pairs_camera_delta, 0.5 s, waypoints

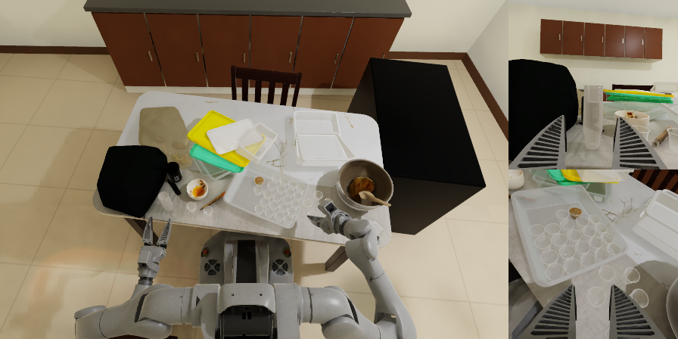R 264 189 1279, -28 -6 96, 78 -60 19, 53. L -416 227 1304, 9 -89 44, 100 9 -2, 75. Camera 1322, 3 -52 -85

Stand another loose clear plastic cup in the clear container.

R: position x=+20 y=+11 z=+53 rotation rx=-18.1 ry=-2.2 rz=-12.2 grip=+1 | L: position x=+1 y=+4 z=+1 rotation rx=-0.3 ry=+0.1 rz=+0.0 grip=+1
